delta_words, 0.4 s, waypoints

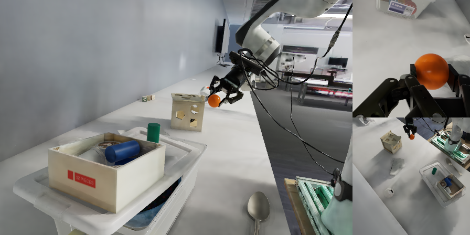R 160 170 819, -61 55 -57, -79 -40 46, 45. Camera 341, 2 29 96, 100 -7 0

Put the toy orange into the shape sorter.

R right 38 down 66 away 133 tipaway 3 cw 24 tipleft 12 close 40
